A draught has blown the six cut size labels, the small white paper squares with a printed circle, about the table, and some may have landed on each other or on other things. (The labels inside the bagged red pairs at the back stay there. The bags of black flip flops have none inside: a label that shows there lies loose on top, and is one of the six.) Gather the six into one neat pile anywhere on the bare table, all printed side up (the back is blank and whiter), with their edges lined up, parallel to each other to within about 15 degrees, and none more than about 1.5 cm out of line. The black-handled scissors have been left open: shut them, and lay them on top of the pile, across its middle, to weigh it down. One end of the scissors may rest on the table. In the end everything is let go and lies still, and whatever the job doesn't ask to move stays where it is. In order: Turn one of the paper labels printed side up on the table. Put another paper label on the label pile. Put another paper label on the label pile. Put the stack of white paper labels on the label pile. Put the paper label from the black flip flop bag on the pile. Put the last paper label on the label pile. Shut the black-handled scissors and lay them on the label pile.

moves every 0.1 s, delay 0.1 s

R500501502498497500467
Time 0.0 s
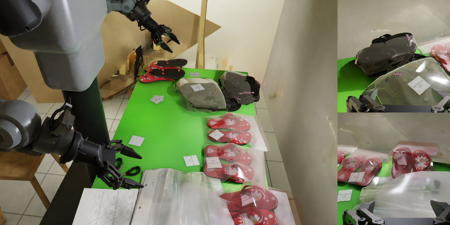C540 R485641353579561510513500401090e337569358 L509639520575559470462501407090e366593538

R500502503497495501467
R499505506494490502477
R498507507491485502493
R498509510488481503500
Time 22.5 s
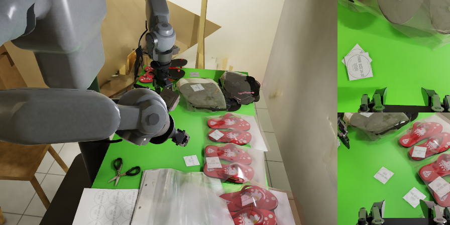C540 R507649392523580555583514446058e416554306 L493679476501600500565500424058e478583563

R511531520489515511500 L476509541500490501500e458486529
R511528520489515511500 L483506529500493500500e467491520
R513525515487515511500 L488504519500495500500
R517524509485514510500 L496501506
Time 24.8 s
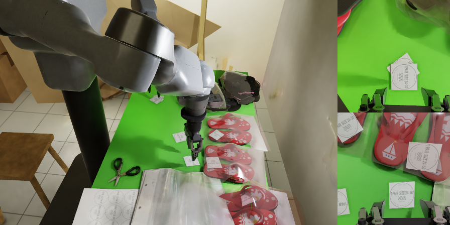C540 R520684405500600500519500402058e485553340 L483683493500600501576500435058e460577575

R499514499499499500500
R499516500e507502510
R498515501e507499510
R499511499
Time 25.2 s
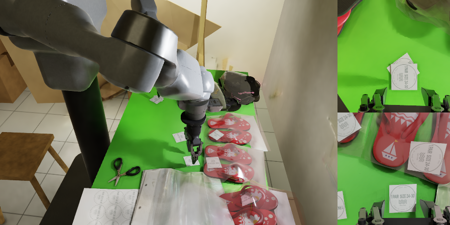C540 R520689405499600500520500402058e487555342 L483683493500600501576500435058e460577575

R501506499
R500505500
R499504500e504495506
R499503500e505493506
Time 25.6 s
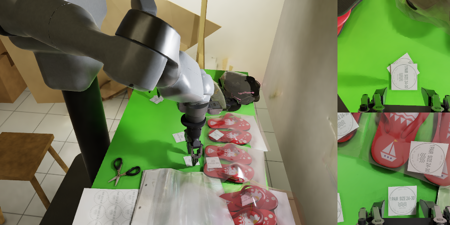C540 R520691405500600500520500402058e488555344 L483683493500600501576500435058e460577575

hold
hold
hold
hold
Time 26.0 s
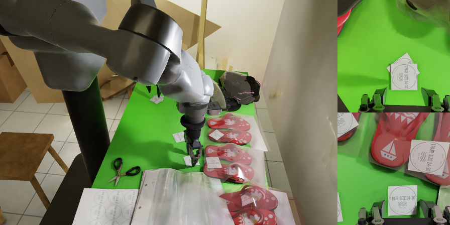C540 R520692404500600500520500402058e489554345 L483683493500600501576500435058e460577575

R500501500
R500503500
R500503500500500500484
R499502500500499500484
R498502500500499500489
R497502501
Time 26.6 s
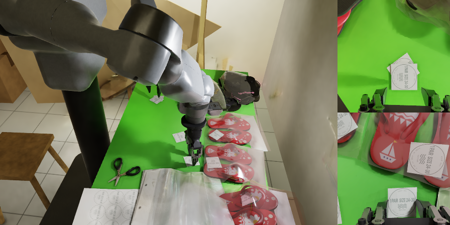C540 R521692404500600499520499402046e489553346 L483683493500600501576500435058e460577575

R497502501
R497502500
R497502500
R497499501
R497496500
R498488500e501486501
R501481499e500480500
R504480500
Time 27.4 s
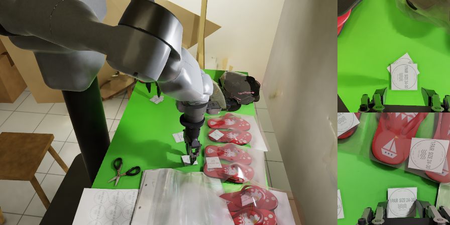C540 R520690404499600500520500402045e489551346 L483683493500600501576500435058e460577575

R502484500
R501491499
R502495499
R501497499
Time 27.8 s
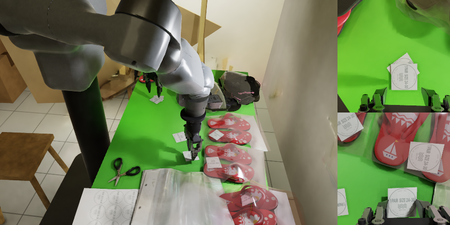C540 R520685405500600499521500402045e489547345 L483683493500600501576500435058e460577575

R501498500
R501498500
R501498500
R501498500
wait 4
R497497507
R494494515500499500500
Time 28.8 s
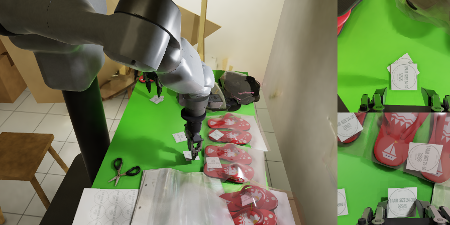C540 R520684404500600499521499402045e489547346 L483683493500600501576500435058e460577575

R488492532501496500500
R482492544501495500500
R479495550500494500500
R478499551500494500500
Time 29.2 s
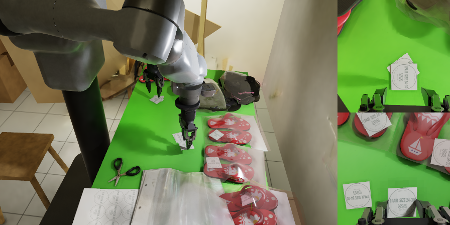C540 R515681417500600499524499403045e492547350 L483683493500600501576500435058e460577575

R481503540501495500500e509521518
R486506528501496500500e504525508
R492506514
R496503506
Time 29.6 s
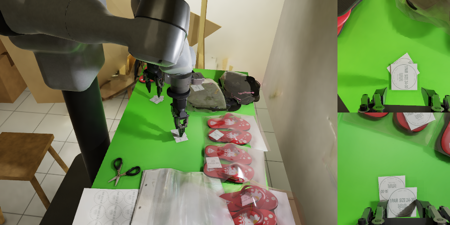C540 R509682430500600500530500405045e495552357 L483683493500600501576500435058e460577575

hold
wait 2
R503506503
R505511506
R507516509
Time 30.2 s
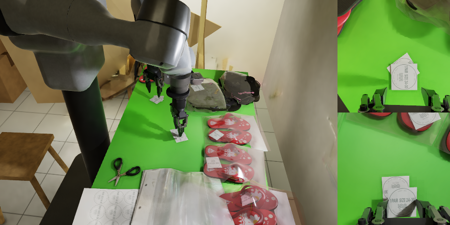C540 R510683432500600500530500405045e496555358 L483683493500600501576500435058e460577575

R507518511500499501500e500527507
R503516507e498527502
R499514505
R499509500
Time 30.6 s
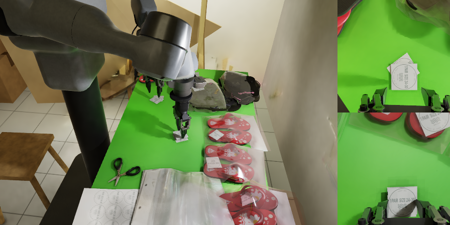C540 R512689435500600500531500405045e496562361 L483683493500600501576500435058e460577575

R500505500
R499503500500500500512e498508498
R499502500500500500512e498508498
R499501500500500500509
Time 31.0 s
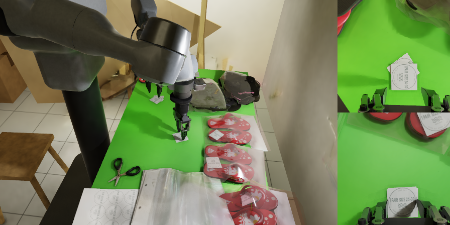C540 R512691435500600500531500405051e496564361 L483683493500600501576500435058e460577575

hold
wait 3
R500497499
R500494500
R500487500
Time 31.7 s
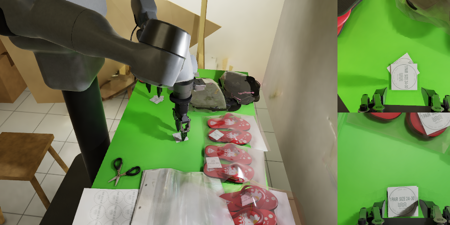C540 R512691435500600500531500405056e495565360 L483683493500600501576500435058e460577575

R501481501
R502482500e497497492
R502485500e497500492
R500492501
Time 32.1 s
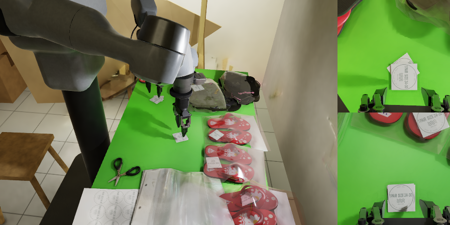C540 R512684435500600499531499405056e495562359 L483683493500600501576500435058e460577575

R499497501
hold
hold
L501505501
L501511501
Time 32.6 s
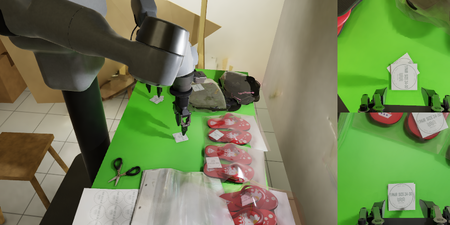C540 R512683435500600500531500405056e494563358 L483683493500600501576500435058e460577575

L501516502500499501500
L500518502
L501515502
L500512502e495510498
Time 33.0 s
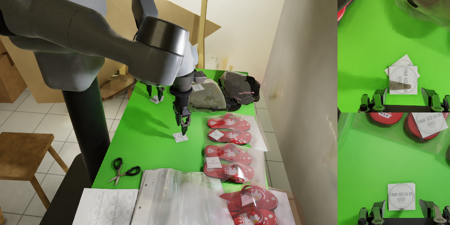C540 R512683435500600500531500405056e494562358 L484689493500600500576500435058e460580574

L500508501e494508499
L500505501
L501503501
L501502501
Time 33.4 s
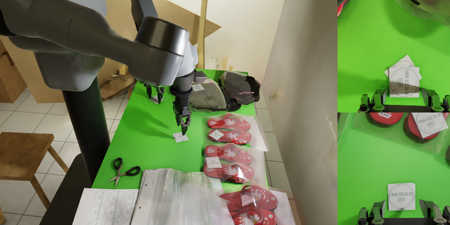C540 R512683435500600500531500405056e494562358 L484691493499600500576501435058e459582574

hold
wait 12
L500501501500499500486
L500501501500499500486
L500502501500500500491
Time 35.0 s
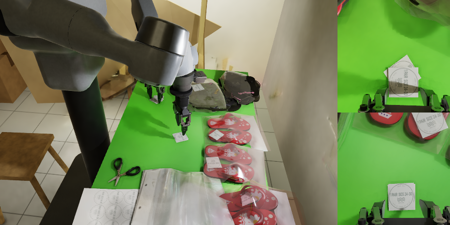C540 R512683435500600500531500405056e494562358 L484691493500600500576500435051e459582574

L500499502
L499499502
hold
L500496501
L500493501
L500486501
L501481500
